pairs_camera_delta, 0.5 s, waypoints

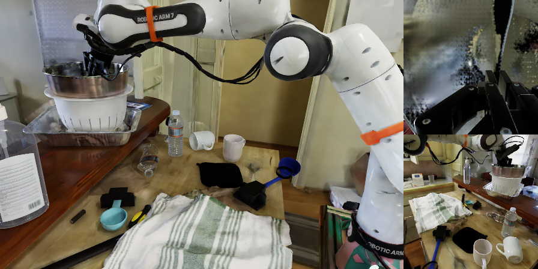R -354 -160 849, -48 66 58, 66 70 -27, 8. Camera 539, 5 -92 -39

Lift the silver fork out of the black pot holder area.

position x=-9 y=+15 z=+11 rotation rx=+1.5 ry=-0.6 rz=-1.0 grip=-8
